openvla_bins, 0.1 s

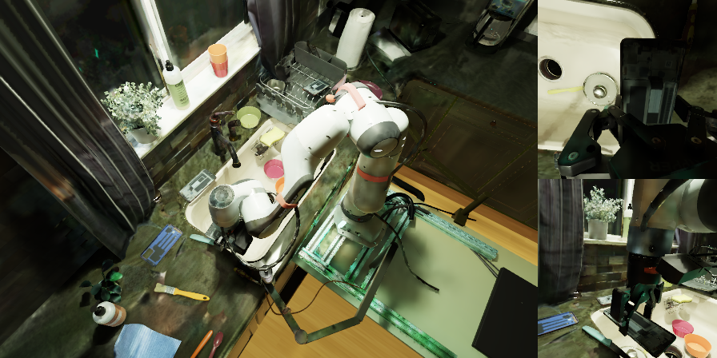R -147 217 1146, -5 49 87, -47 76 -45, 78. Camera 1182, 0 -52 -85

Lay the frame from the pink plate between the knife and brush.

120 137 127 128 129 131 159
